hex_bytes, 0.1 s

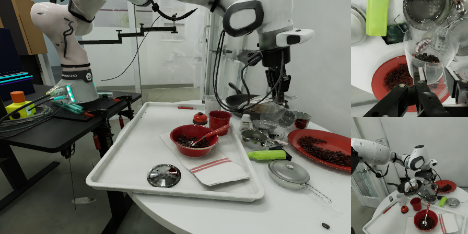R 343 177 554, 28 96 -3, 11 0 99, 26. Camera 362, 0 41 91, 100 0 0

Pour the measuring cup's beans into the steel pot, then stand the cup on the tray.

800800800800800800FFD
